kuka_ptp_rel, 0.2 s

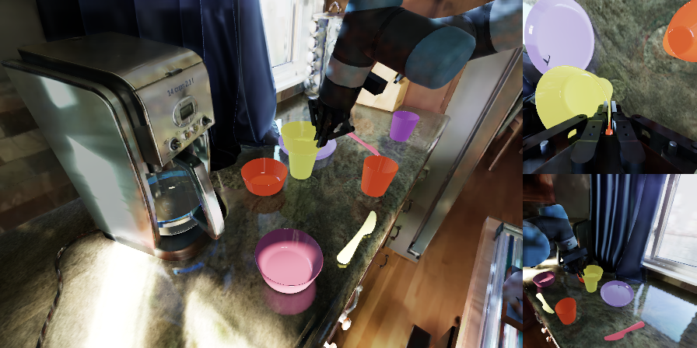R joints -192 -93 120 -131 -91 93, 500 31 135, 23 -6 -97, -94 25 -24, 3. Camera 251 516 429, 54 -59 -60, -74 -67 -1

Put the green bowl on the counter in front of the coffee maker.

PTP_REL {A1 -0.05, A2 -0.53, A3 -0.76, A4 1.28, A5 0.01, A6 -0.04}
GRIP(0.0)
